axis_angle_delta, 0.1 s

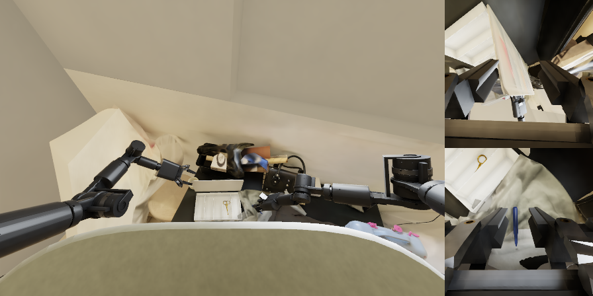R 458 -205 111, 29 29 -91, 70 -71 0, 28. L 576 176 200, 6 -74 -67, 87 -29 40, 54. Base. Camera 118 1 982, 66 0 -75, 0 -100 0

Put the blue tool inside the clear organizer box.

right position: -1.4 -0.2 -3.1; rotation: -0.10 0.42 0.90 0.7; gripper: 2.7
left rotation: 0.46 0.87 -0.19 0.1; gripper: 5.5
base: 0.0 0.0 0.0
